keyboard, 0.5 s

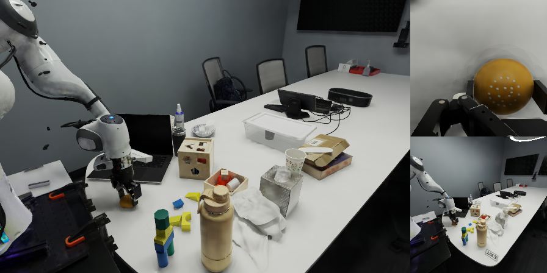R -306 631 727, 1 100 0, 84 -1 -54, 72. Camera 648, -1 44 90, 100 1 0

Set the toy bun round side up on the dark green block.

> d36 r102 s45 e15 x40
